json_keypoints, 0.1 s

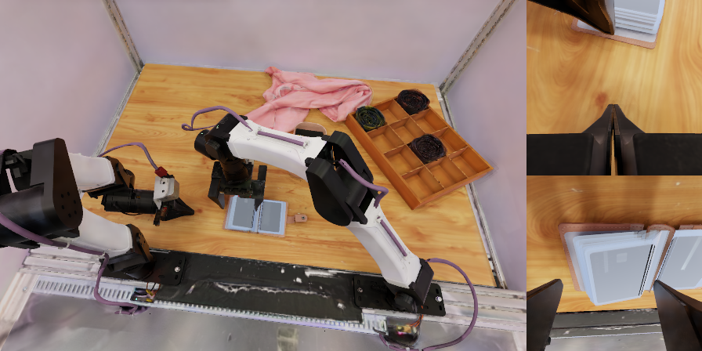R 182 94 38, -1 -6 -100, 1 -100 6, 88. L 149 221 35, 20 -88 -43, -97 -22 0, 0. Camera -116 -3 714, 50 5 -86, 11 -99 0
{"right": {"points": [183.3, 100.7, 157.5, 181.7, 147.8, 34.7, 183.1, 40.1, 40.7]}, "left": {"points": [124.5, 326.6, 86.3, 138.9, 218.4, 35.4, 158.4, 222.9, 35.3]}}

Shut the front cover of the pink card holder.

{"right": {"points": [183.3, 103.5, 147.3, 181.8, 146.4, 22.9, 183.1, 38.5, 32.9]}, "left": {"points": [124.4, 326.4, 86.3, 138.9, 218.1, 35.5, 158.4, 222.6, 35.4]}}
